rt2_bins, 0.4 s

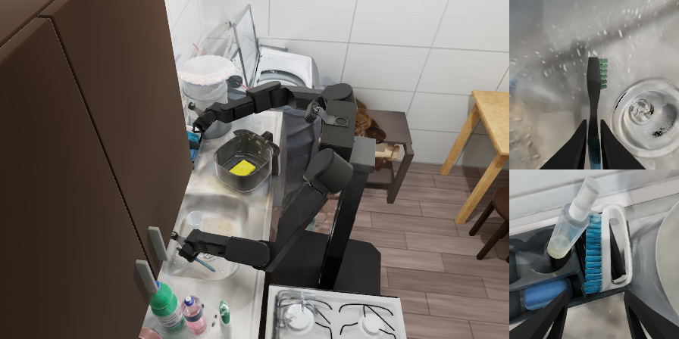R 759 -198 275, 61 -9 -78, -16 -99 0, 57. L 619 364 54, 26 -8 -96, -27 -96 0, 14. Base. Camera 156 1113 1470, 16 -67 -73, -97 -24 0

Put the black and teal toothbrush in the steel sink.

0 128 127 128 128 128 128 108 129 128 117 128 128 128 255 128 128 128
